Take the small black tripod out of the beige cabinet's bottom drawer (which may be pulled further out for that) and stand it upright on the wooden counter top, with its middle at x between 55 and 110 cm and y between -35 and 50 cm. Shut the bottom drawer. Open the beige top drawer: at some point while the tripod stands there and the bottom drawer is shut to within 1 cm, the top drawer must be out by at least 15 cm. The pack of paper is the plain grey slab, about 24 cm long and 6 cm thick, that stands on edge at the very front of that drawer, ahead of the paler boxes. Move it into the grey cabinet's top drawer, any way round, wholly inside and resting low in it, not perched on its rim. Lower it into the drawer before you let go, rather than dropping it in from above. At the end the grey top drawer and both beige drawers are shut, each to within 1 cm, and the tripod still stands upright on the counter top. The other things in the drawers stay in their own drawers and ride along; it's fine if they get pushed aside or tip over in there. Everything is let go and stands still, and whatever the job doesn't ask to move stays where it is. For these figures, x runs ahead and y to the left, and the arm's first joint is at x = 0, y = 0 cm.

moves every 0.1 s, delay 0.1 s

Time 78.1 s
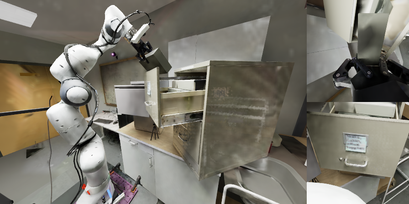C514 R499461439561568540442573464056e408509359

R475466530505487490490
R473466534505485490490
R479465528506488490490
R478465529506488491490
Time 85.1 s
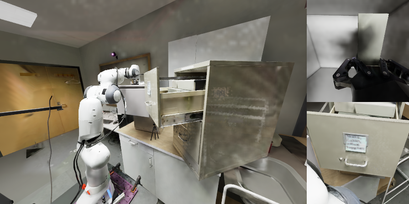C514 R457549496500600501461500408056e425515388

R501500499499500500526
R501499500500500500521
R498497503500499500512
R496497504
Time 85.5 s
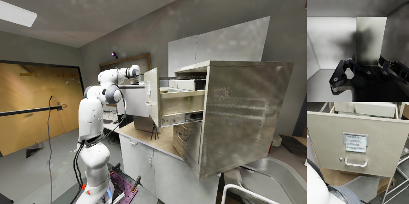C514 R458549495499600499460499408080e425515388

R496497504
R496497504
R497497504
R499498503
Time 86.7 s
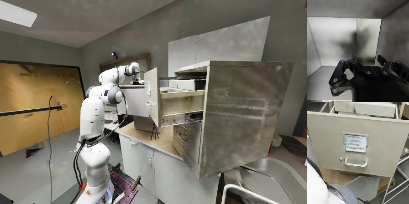C514 R457542495500600500461500408082e426517391

R506431517518501492460
R506430516522501491460
R505429515525501489460
R504428509525501489460
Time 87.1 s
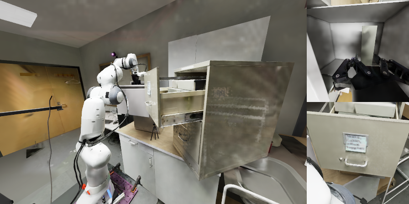C514 R458522499507598518462519409056e425517392

R502427500523501489460
R504431478522501489460
R505436461521501490467
R507456448515505492476
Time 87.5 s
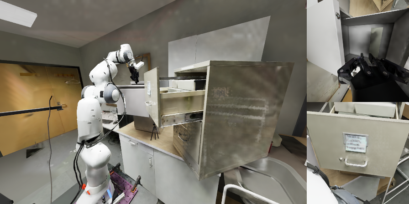C514 R458499500516590541464544418019e421514384

R508475441509511493485
R507493451505511495495
R507505454503515497500
R509511454502519499500
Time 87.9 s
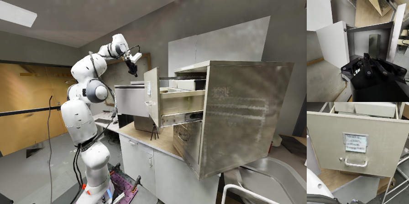C514 R460487486526584548462555426000e413510370

R510512460502518499500
R511511456502521498500
R512510452502523498500
R511510457502520498500
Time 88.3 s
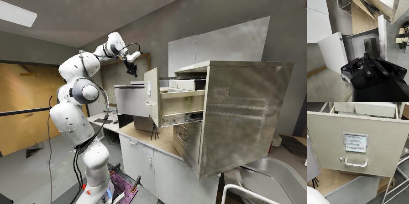C514 R462488475533584544449555434000e407509362

R510510454501521497500
R511511450501523497500
R510511454501520498500
R509511451500521498500
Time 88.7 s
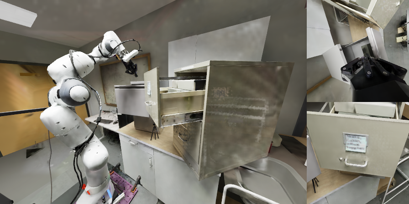C514 R465488464542582537438557446000e401510356

R509511448500523498500
R509511454500521498500
R509511453500522498500
R510512451500523498500
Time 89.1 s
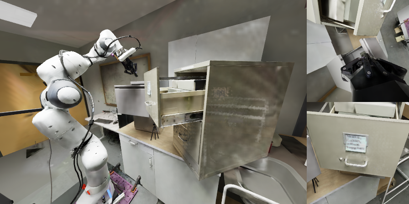C514 R467489452549582529429557459000e396511351

R509511458500520498500
R510512457500516498500
R512513454500513498500
R515513451500511498500
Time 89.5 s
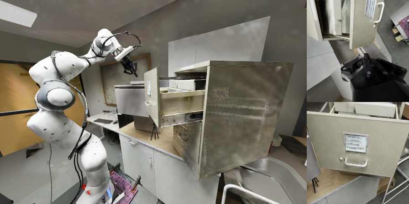C514 R470489441554582520423558472000e392513348

R518514448500508499500
R520515447500506499500
R523516447499503498500
R519515458
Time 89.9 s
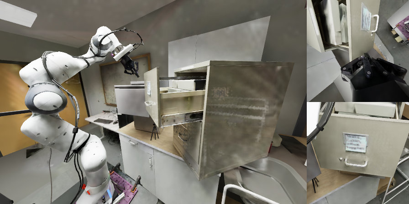C514 R475491428555582516421557479000e388514344

R522513472
R525511485499499497500
R526510493499498497500
R526508498499498496500
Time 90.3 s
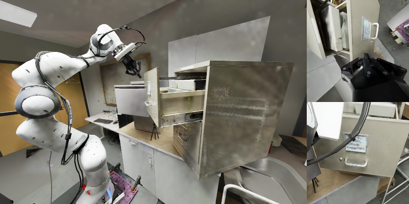C514 R481493420555582516421557480000e387516341

R525507500500499495500
R524506501500499495500
R533505503500499494500
R543505505500499493500
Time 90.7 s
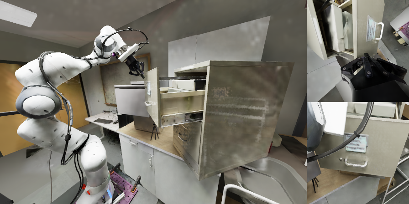C514 R486493421557580516422560480000e387515341

R539505504500499494500
R550505506500499492500
R561505509500499491500
R565505510500499491500
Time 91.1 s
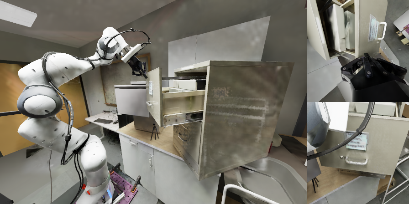C514 R491493422560578517424562480000e389515342

R572504512501500490500
R575504513501500490500
R571504512500500490500
R571504512500499490500
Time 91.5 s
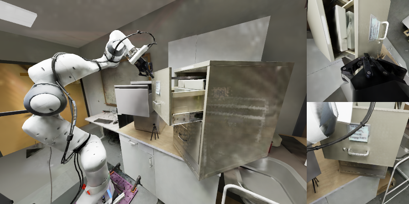C514 R505493426565574519428567482000e393513344

R571503512500499490500
R566503511500499491500
R566503511500499491500
R567503512500500491500
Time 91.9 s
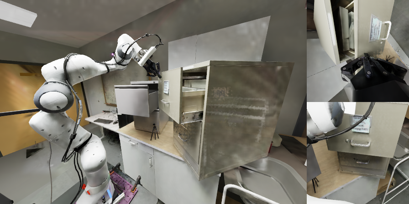C514 R518493430569570520432572483000e397511348

R564503511500500491500
R567502512500500491500
R569502512501499491500
R565502511501499492500
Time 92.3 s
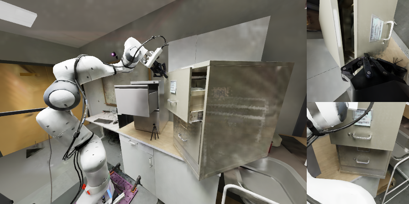C514 R530493433573565520437576484000e403510352

R562502511500499493500
R557502509499499495500
R546502506499499496500
R541501505499500497500
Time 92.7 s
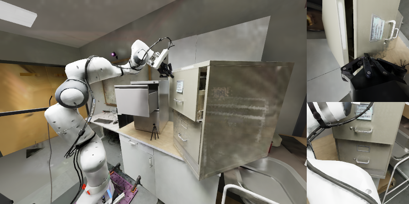C514 R542494436575562521440578484000e409509356

R538501504499499497500
R535501503
R533501503
R532501503
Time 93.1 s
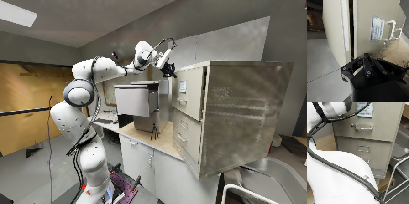C514 R547494438576562521440578484000e414509359

R531501502
R530501502
R529501502
R529501502
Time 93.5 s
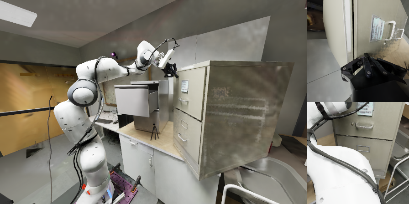C514 R551494439576562520440578484000e416509361

R529501502
R527501501
R524501501
R521501500
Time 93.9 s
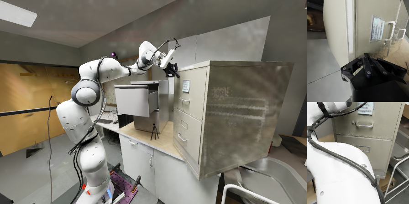C514 R553494439576562520440579484000e418509363

R519501500
R519501499
R519501499
R519501499
R519501499
R504500496
R490499493
R475499490
R472499489
R460501486
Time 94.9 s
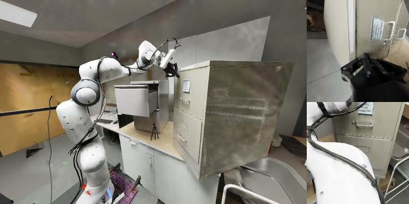C514 R552493439576561520441579484000e417509362

R453503483
R446506481
R453508482
R452511483500498501500
